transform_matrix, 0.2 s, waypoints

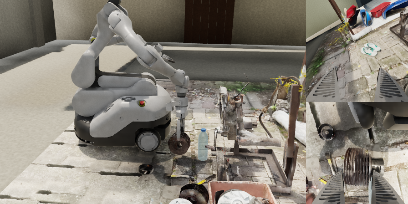R 393 -299 174, 0 -21 -98, 35 92 -20, 84. L 355 285 465, 80 3 -60, -28 -87 -41, 119. Base. Camera 237 -2121 1056, -1 94 -34, 100 1 0
right matrix: -0.938 0.348 0.002 0.393 0.339 0.916 -0.213 -0.299 -0.076 -0.199 -0.977 0.174; gripper: 0.084
left matrix: 0.538 -0.279 0.796 0.355 -0.498 -0.867 0.032 0.285 0.681 -0.413 -0.605 0.465; gripper: 0.119
base: 0.000 0.000 0.000

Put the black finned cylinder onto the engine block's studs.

right matrix: -0.932 0.362 0.008 0.388 0.352 0.912 -0.210 -0.302 -0.083 -0.192 -0.978 0.197; gripper: 0.060
left matrix: 0.537 -0.279 0.796 0.355 -0.498 -0.867 0.032 0.285 0.681 -0.414 -0.604 0.465; gripper: 0.120
base: 0.000 0.000 -0.001
